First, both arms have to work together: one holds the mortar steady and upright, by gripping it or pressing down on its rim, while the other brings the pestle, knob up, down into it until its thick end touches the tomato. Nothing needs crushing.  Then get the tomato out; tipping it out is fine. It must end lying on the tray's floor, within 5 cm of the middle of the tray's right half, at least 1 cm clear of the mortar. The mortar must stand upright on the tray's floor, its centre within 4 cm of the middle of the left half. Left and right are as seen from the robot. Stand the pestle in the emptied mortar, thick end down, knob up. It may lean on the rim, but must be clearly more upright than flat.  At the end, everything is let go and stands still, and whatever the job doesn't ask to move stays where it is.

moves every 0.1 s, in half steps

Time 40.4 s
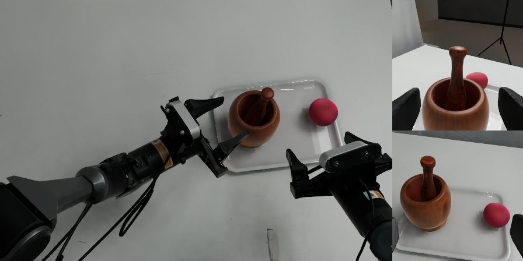C569 R556695320474551582595500530100 L522704336584515552553499415075

L488484493
L486484493
L490486495
L494488498
L498488500
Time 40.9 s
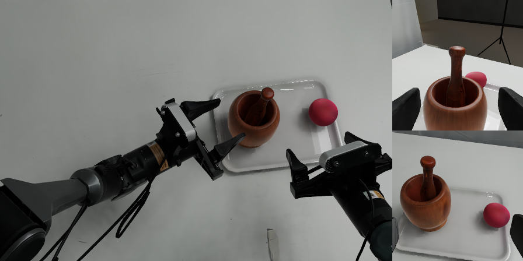C569 R556695320474551582595500530100 L521704335584515552552499415075

L498488500
L498488500
L498488500
L500492500
L500496500
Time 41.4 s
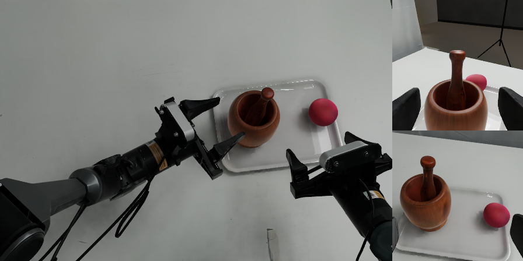C569 R556695320474551582595500530100 L521702335585513552552500415075

hold
hold
hold
hold
hold
